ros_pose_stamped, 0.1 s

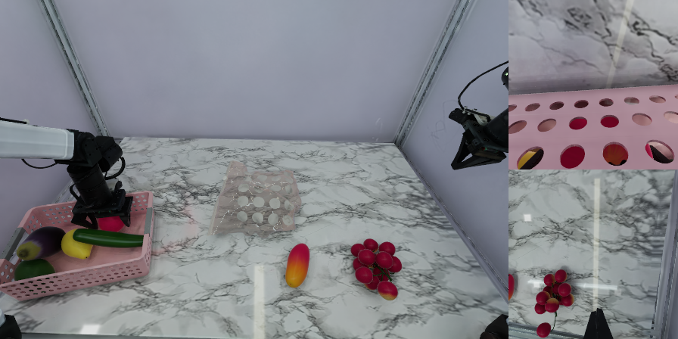R 334 -443 238, 23 20 -95, 0 -98 -20, 0. L 317 365 34, -4 0 -100, 18 -98 -1, 79. Camera -89 2 574, 76 -1 -65, 0 -100 2
right_pose: {position: {x: 0.3337, y: -0.4426, z: 0.2376}, orientation: {x: -0.988, y: 0.011, z: -0.117, w: 0.102}}
right_gripper: {position: 0.0000}
left_pose: {position: {x: 0.3166, y: 0.3653, z: 0.0344}, orientation: {x: -0.996, y: -0.089, z: 0.021, w: 0.004}}
left_gripper: {position: 0.0792}

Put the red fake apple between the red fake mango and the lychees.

right_pose: {position: {x: 0.3338, y: -0.4427, z: 0.2379}, orientation: {x: -0.988, y: 0.011, z: -0.117, w: 0.102}}
left_pose: {position: {x: 0.3231, y: 0.3664, z: 0.0342}, orientation: {x: -0.996, y: -0.092, z: 0.009, w: 0.003}}
left_gripper: {position: 0.0798}
